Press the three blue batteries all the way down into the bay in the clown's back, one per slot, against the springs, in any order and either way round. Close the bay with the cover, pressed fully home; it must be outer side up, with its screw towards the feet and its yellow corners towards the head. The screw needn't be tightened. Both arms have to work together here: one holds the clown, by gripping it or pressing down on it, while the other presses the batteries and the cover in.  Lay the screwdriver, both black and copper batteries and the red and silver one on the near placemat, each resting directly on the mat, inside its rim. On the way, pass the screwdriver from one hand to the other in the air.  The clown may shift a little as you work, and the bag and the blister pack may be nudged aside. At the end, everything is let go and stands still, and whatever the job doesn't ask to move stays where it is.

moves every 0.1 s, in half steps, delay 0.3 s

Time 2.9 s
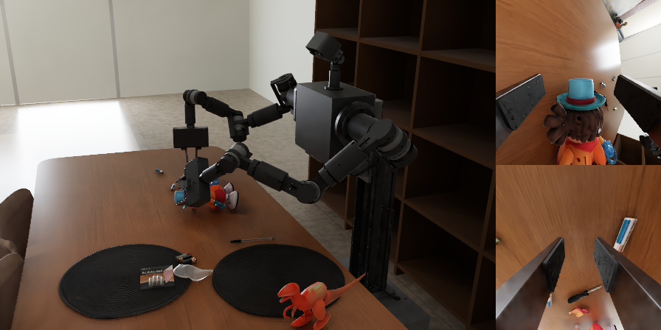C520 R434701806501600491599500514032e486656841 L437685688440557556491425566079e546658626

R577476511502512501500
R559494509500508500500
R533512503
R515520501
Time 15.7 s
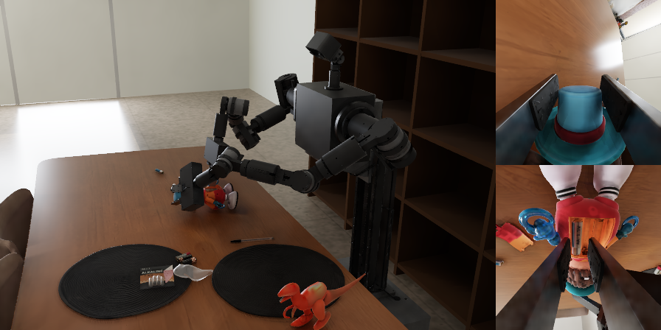C520 R463686711483597484537492408024e488645778 L430692696440556557492425566045e541651632

R418520591507440509500
R418520591507440509500e484516568
R418522591507440509500e491514559
R420522590507442509500
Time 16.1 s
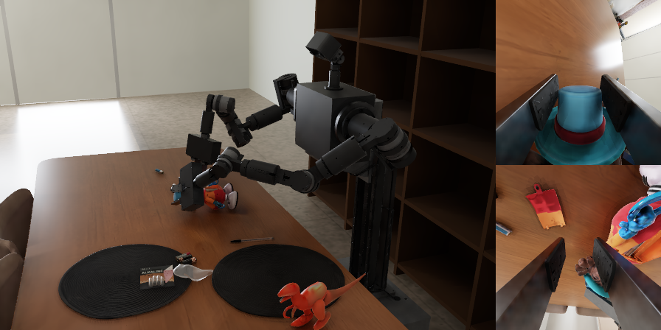C520 R448689728484597483572500431030e481647793 L430692696440556557492425566045e541651632

R418520589507442509500
R433516572505452508500
R450514554504462506500
R469518531501478503500e502508501
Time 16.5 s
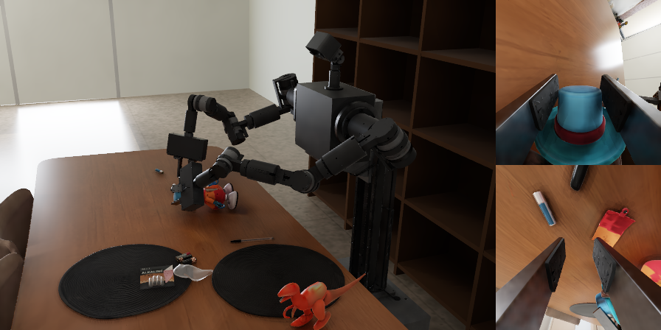C520 R429693747486597482596509474030e478648807 L430692696440556557492425566045e541651632

R484520513e507516488
R495526502501500498500
R499526497501500496500
R499514497
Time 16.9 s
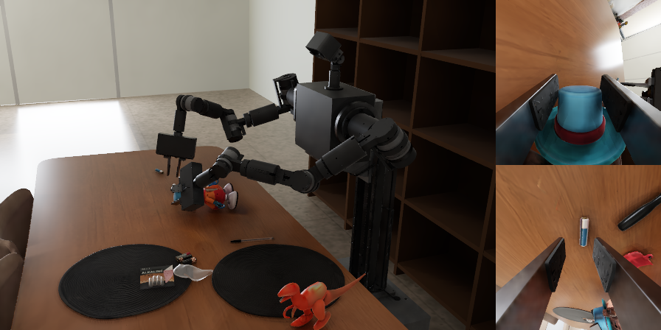C520 R419697757486597481599513497030e477647812 L430692696440556557492425566045e541651632

hold
hold
hold
R503506492501502498495
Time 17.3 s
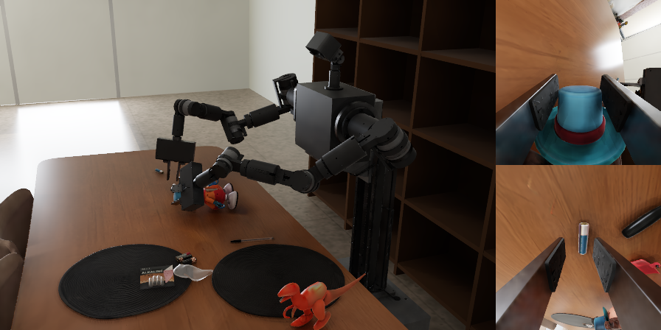C520 R419701758488598482599511497030e478649811 L430692696440556557492425566045e541651632

R504514484501504496495
R502526482501502496500
R502536484501502496500
R502528490
R499522496
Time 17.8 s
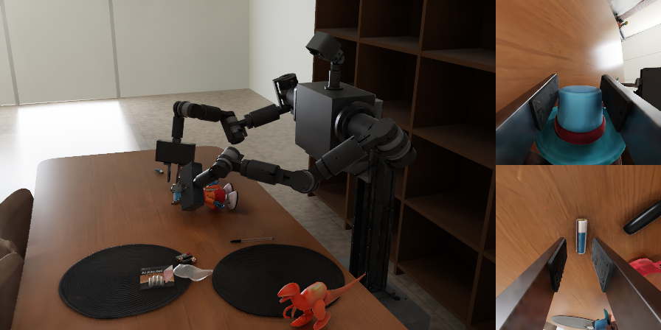C520 R419703756490598482599510495027e478649809 L430692696440556557492425566045e541651632

R498512499500500500482e506512489
R500502500500500500482e505508491
R503500499500500500495
hold
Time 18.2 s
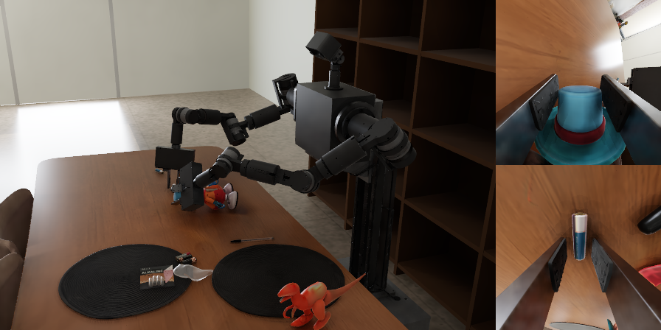C520 R419709754491598483599509494021e479650806 L430692696440556557492425566045e541651632

hold
hold
R500500500500500500504
hold
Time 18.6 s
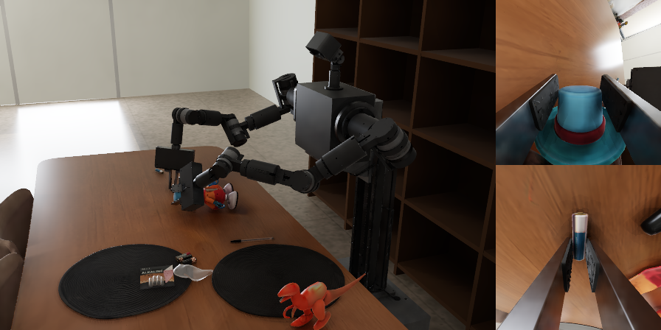C520 R419709754490598483599509495013e479651805 L430692696440556557492425566045e541651632

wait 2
R504484501
R506468502
R521442484497510503500
R534422470492522504500
R545416453489532500500
R553414436487540500500
R562424425485544499500e516506438
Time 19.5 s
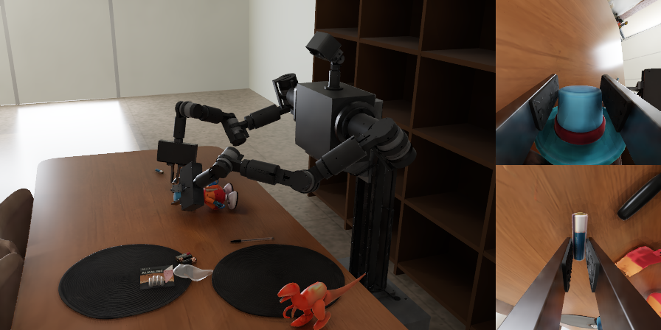C520 R423700752488598482599509488013e479650805 L430692696440556557492425566045e541651632

R567434420484546496500e522508427
R576458413484550490500
R580480408484554486500
R581492406485556484500
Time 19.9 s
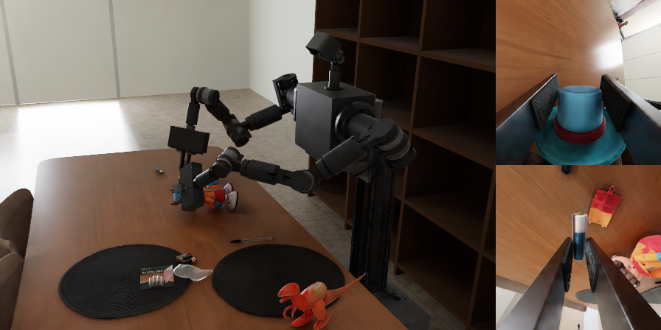C520 R435682738482596476589505455013e481650796 L430692696440556557492425566045e541651632

R584500405487556483500
R573506416490548486500
R562508429491540488500e524492464
R541512453495526492500e505488487
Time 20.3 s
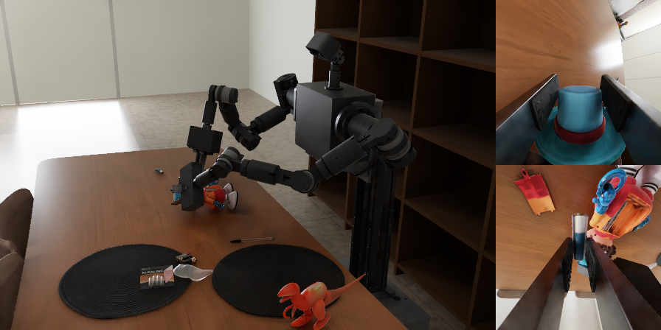C520 R453678717481594472561489421013e488651781 L430692696440556557492425566045e541651632

R520516475499512496500
R509520488504506495500
R502524494506500496500
R501514498e488494510
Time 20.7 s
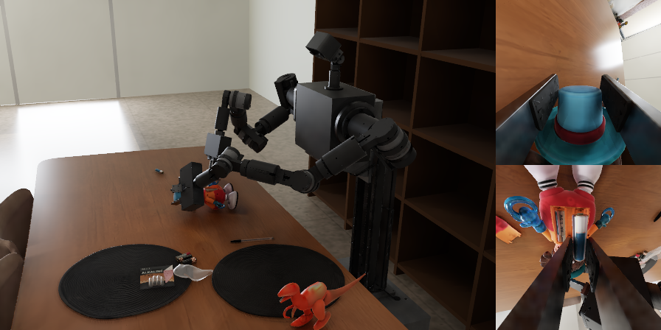C520 R465680705482595473537481409013e494650773 L430692696440556557492425566045e541651632

Re487494512
hold
hold
hold
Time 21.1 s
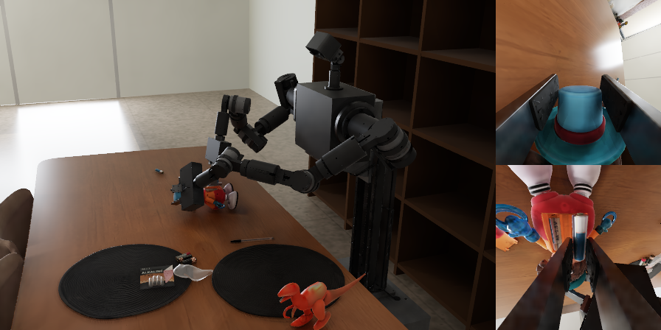C520 R466684704484596476535483408013e494649772 L430692696440556557492425566045e541651632

R494506493
R491516490503500499500
R494516493
R499514497e490496511
R501510498e486496514
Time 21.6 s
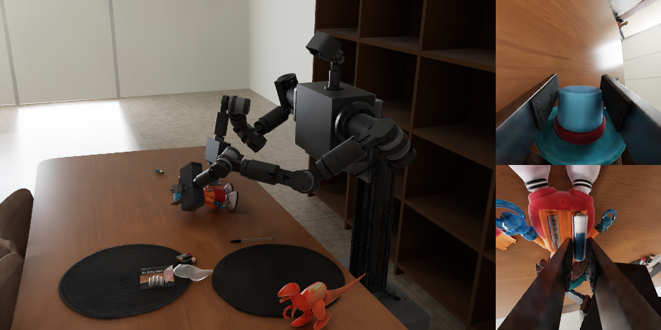C520 R465685703484596476535483408013e493649773 L430692696440556557492425566045e541651632

R497506501
R498504499500500500514
R500502500498500499509
hold
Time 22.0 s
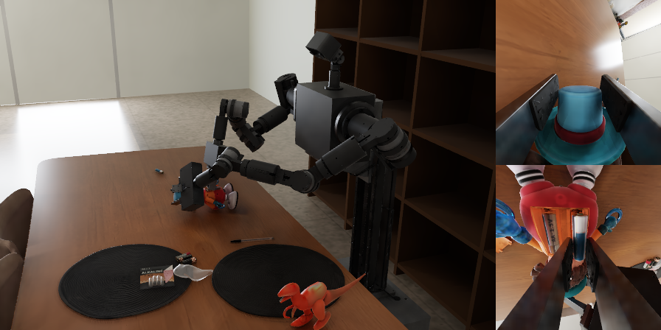C520 R464688702485596477535483408013e492648774 L430692696440556557492425566045e541651632

hold
hold
hold
hold
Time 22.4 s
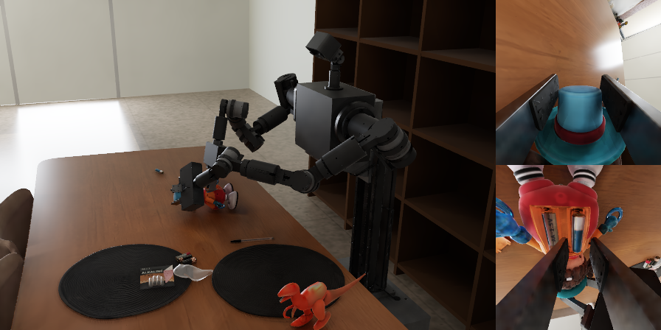C520 R464688702485596476535483408023e492648774 L430692696440556557492425566045e541651632

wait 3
R506496502504500501500
R512492507506502500500
R517496511508504501500
R519500511509506503500
R512500507506504502478
R504500501502500501478e489490507
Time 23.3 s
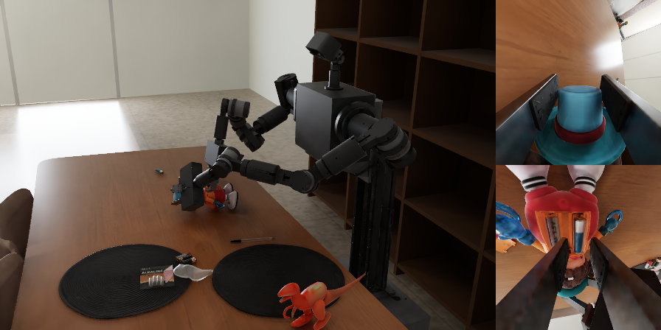C520 R465687703484596479534485407023e492647773 L430692696440556557492425566045e541651632

R500508500e487492512
R496514501
R497516501
R500516500
